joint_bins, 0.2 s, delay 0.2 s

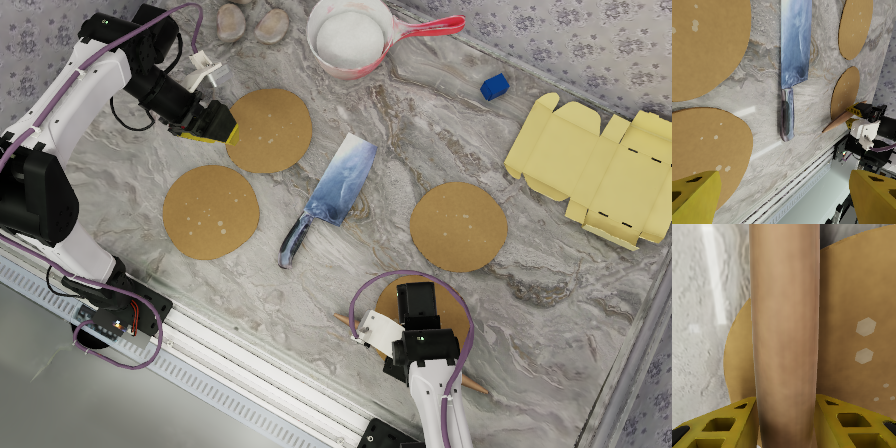R joints 32 77 38 -52 0 -60, 160 -207 26, -1 -1 -100, 100 3 -1, 28. L joints 8 101 82 -80 46 12, 311 237 162, 2 -72 -70, 3 -70 72, 70. Camera 104 -94 1062, 18 10 -98, 48 -88 0

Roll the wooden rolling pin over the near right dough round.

123 131 131 128 128 124 110 128 128 128 128 128 128 193
